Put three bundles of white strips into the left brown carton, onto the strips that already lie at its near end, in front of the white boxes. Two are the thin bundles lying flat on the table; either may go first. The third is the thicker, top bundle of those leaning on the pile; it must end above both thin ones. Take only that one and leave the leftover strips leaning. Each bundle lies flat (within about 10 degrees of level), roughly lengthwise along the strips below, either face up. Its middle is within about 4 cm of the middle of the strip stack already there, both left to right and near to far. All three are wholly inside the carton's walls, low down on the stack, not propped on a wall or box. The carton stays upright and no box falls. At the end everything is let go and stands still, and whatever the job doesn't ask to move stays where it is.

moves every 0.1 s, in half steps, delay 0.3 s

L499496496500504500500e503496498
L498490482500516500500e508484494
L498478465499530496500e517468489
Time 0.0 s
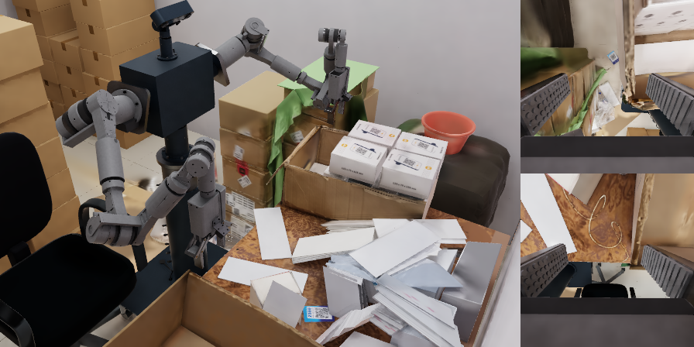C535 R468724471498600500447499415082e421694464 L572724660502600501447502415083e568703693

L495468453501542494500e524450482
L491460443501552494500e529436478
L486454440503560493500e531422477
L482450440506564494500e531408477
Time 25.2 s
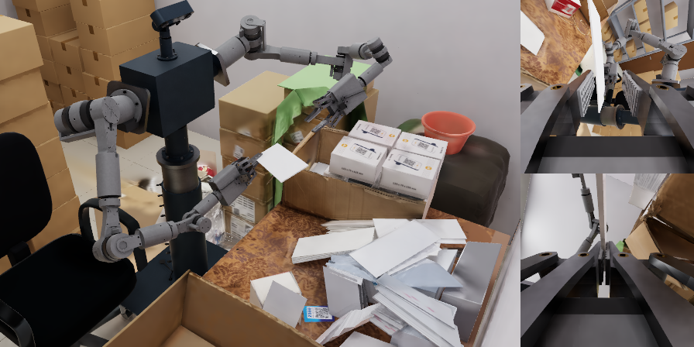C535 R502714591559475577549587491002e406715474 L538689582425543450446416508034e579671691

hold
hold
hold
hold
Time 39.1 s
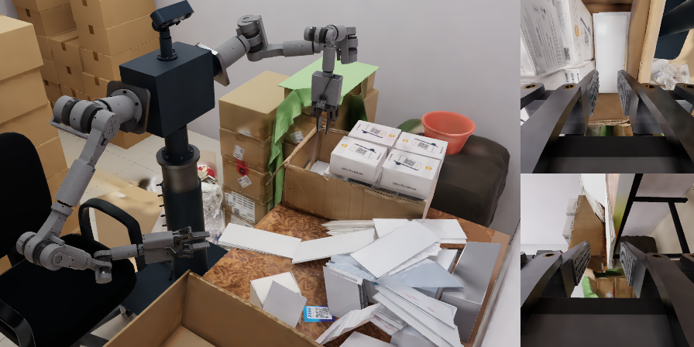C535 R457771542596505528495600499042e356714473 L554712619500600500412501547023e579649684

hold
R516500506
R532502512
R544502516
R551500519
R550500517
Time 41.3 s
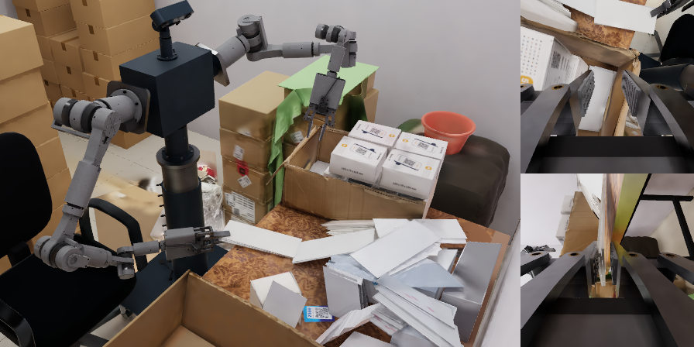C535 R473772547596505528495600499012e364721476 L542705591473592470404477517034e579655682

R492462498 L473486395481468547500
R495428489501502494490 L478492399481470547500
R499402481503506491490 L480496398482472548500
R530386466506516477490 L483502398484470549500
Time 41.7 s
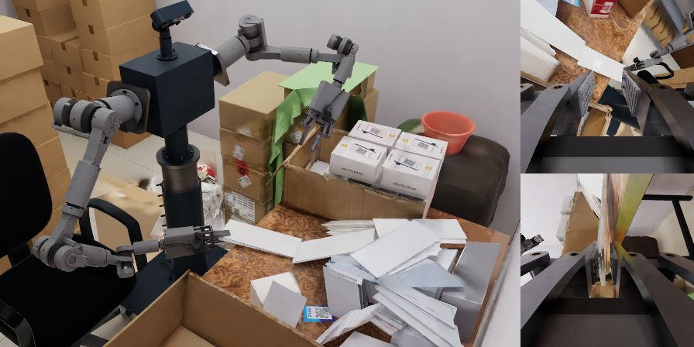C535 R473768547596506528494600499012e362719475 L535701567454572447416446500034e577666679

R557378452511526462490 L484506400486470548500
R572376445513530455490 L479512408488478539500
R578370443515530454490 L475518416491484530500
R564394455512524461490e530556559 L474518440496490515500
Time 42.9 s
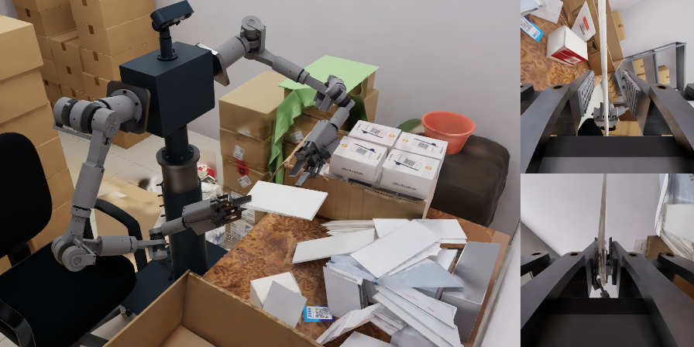C535 R493720528590457494543590507012e367731488 L525703530447532421456411493034e566690666

L478512471
L472516461
L467518457
L473514467
L482508476
L489504488
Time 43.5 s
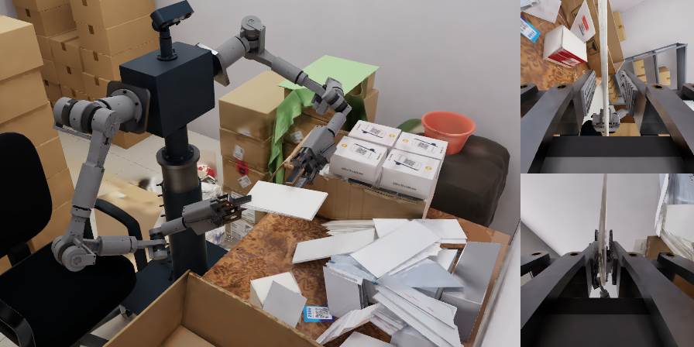C535 R493720528590457494543590507012e367731488 L522706523448532421456411493030e564691662

L496502498
hold
hold
L500500500500500500470
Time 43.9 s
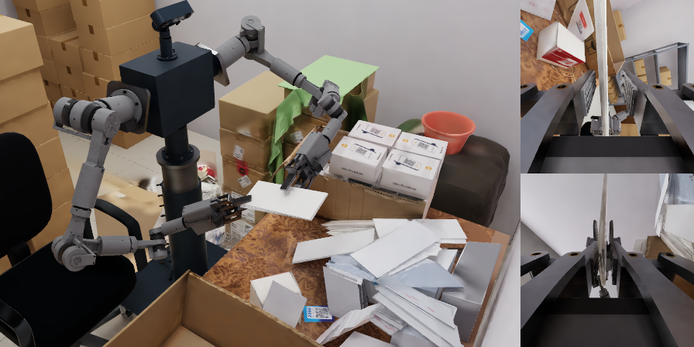C535 R493720528590457494543590507012e367731488 L519707519448532421456411493030e562691657

L500498500500500500470
L500500500500500500481
L500500500499500498495
L497498499500502500495
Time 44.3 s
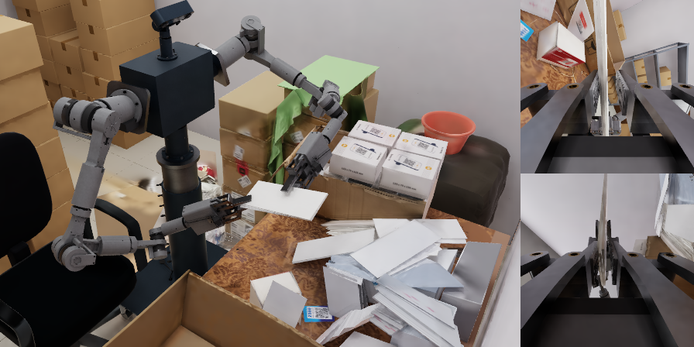C535 R493720528590457494543590508012e367731488 L519708519448532421457410492005e562691657

L500500500500502500495
hold
hold
hold
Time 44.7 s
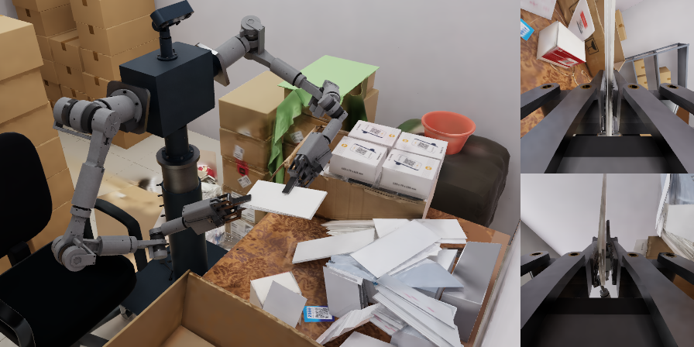C535 R493720528590457493543590507012e367731488 L519708519447532421456410493005e561691657

hold
R500500500500500500529
R500500500500500500529
R500500500500500500525
R499500498500500500508
hold
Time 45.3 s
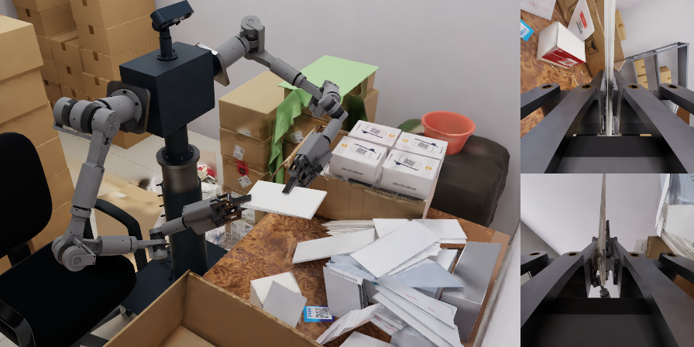C535 R493720528590457494543590507032e367731488 L519708519447533422454411494005e561691657

hold
hold
R484508501
R466516503
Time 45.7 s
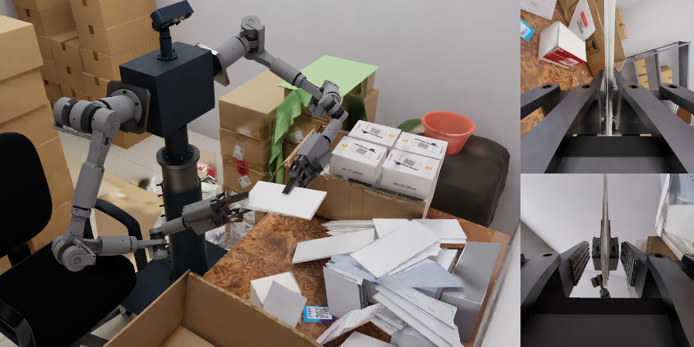C535 R493720528590457494543590507039e366731488 L519708519447533422455411493005e562691657

R452524501 L516490538510510493495
R443528497 L529480577519522485495
R443526487 L549464606522532476495
R450520478 L556460626523538473495
R455512465 L557458633521538469495
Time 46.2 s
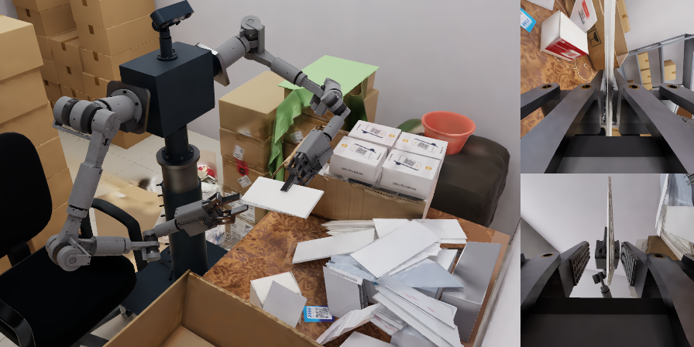C535 R484723528589456493545589507039e362729487 L521707528442541429450414490005e564685658

R458508456 L558464634519538468495
R468504459e469474479 L560472633517540467495
R477502465e474478486 L560480633516542466495
R487500480 L561488635514544464495
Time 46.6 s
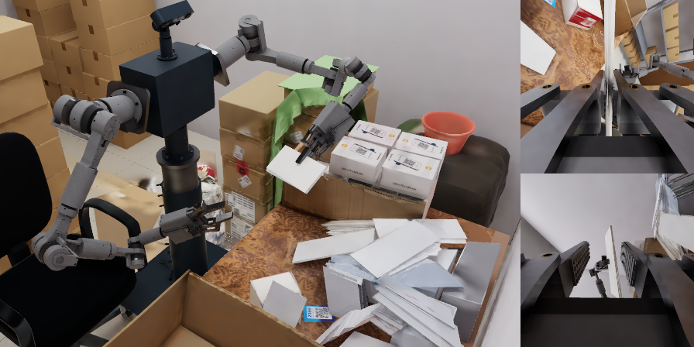C535 R473726521590456493544589507039e355725484 L532700557437565458430429495005e571667661

R497502495 L563492631513546462495
L567500633517552460495
L569504632519556461495
L556504605517546467495
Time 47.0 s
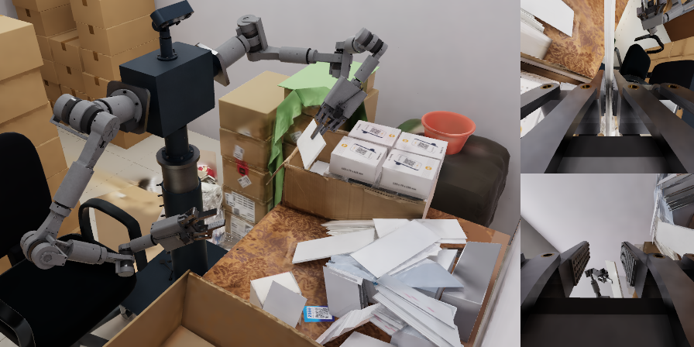C535 R470726517590457494544590507039e352721481 L546697587449585487414450515005e573654664

L547504582512538475495
L524502544506520487495
L506500508
hold
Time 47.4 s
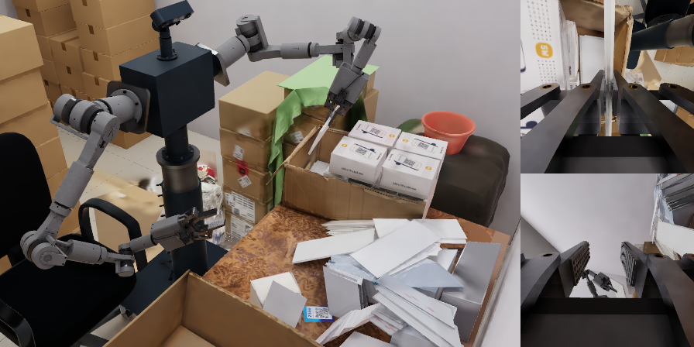C535 R470726517590457494544590507039e352721481 L558698611471595513415469543005e573647666

hold
hold
L492530506
L482562509
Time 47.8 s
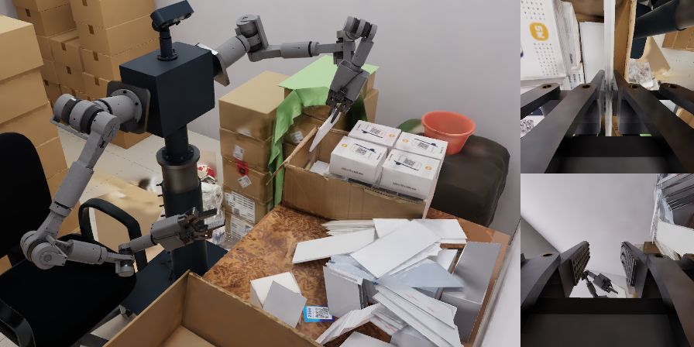C535 R470726517590457494544590507039e352721481 L559698613474595514415470544005e574648668

L474590515
L472606519
L471610522
L468610521
L470604520
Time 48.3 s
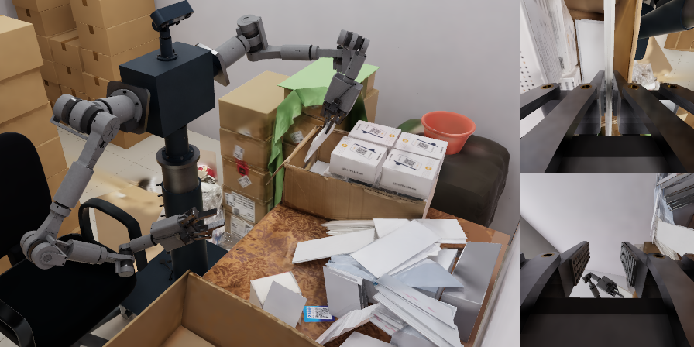C535 R470726517590457494544590507039e352721481 L554715614474596513415471544005e576657673

L472594519
L478572514
L484554513
L488538508
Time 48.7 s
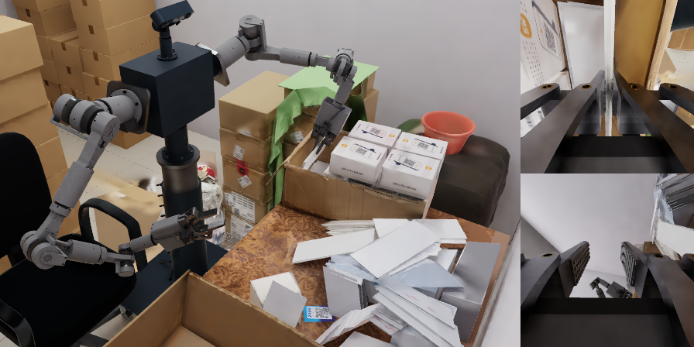C535 R470726517590457494544590507039e352721481 L549737618474596513415471544005e577669678

L492526506
L498514504
L499504503
hold
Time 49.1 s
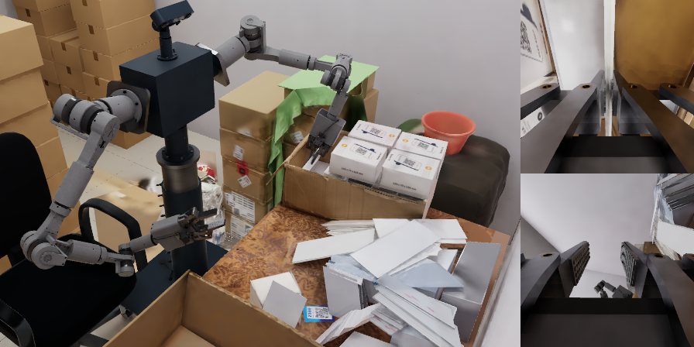C535 R470726517590457494544590507039e352721481 L546746620473595514415470544005e576674680

hold
L500500500500500500523
L500500500500500500523
L500500500500500500520
L500500500500500500506
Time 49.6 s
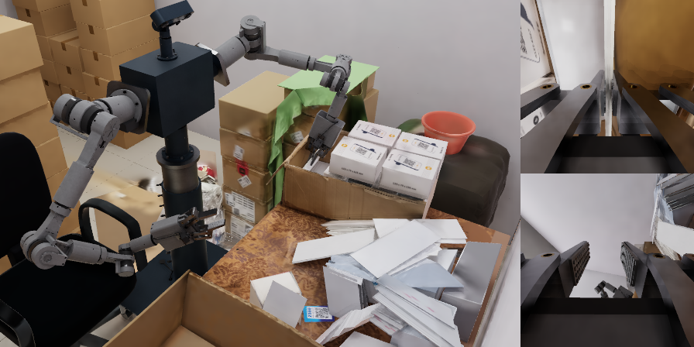C535 R470726517590457494544590507039e352721481 L546747620473595514415470544007e576675680

hold
hold
hold
L505504497498500494500
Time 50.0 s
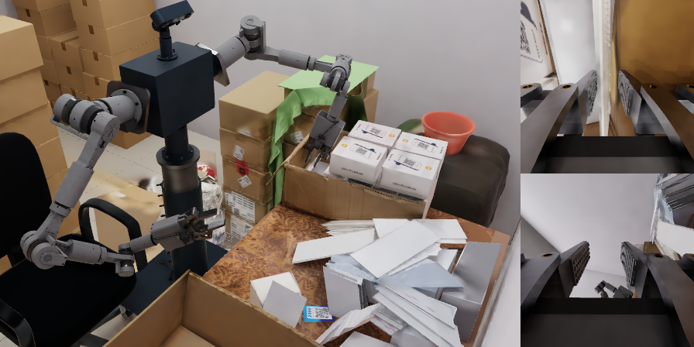C535 R470726517590457494544590507039e352721481 L546747620474596513415471544025e576675681

L512508492495500489500
L516512492491502482500
L521514491488500479500
L521512491489500476500
L519510492489502476500
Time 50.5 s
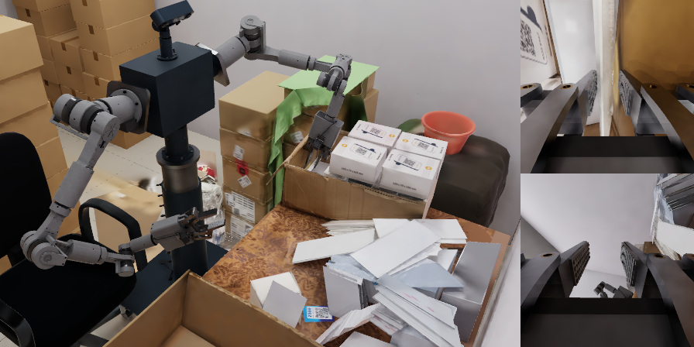C535 R470726517590457494544590507039e352721481 L548748618481598509413479545025e576675681

L514490496491502482500
L511472498494500487500
L505434497496502493500
L505400497
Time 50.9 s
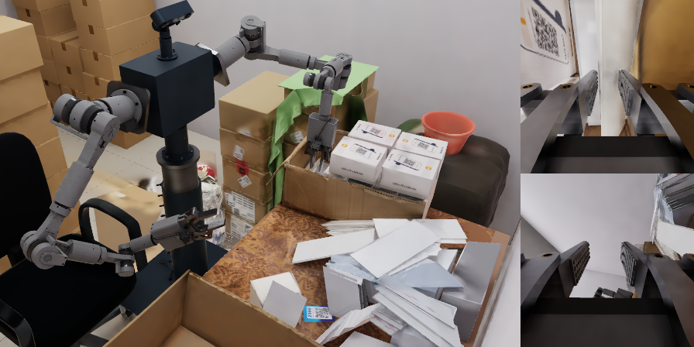C535 R470726517590457494544590507039e352721481 L551749617497600501411497546025e577673683

L507378493
L507370493
L506392491
L504414492
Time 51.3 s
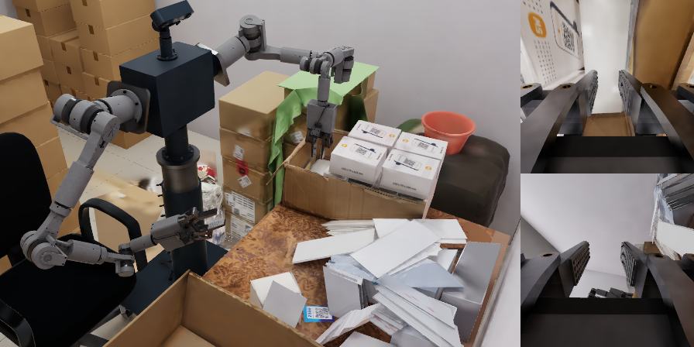C535 R470726517590457494544590507039e352721481 L552731617500600500412500547025e578664682

L504454495
L502488496
hold
hold
